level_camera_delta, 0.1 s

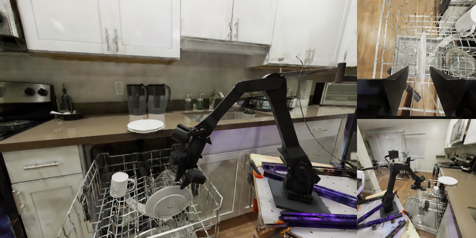R 6 373 494, -41 90 -15, -35 0 94, 45. Camera 247, 0 23 97, 100 0 0

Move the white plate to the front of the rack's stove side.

R489523495500500500501
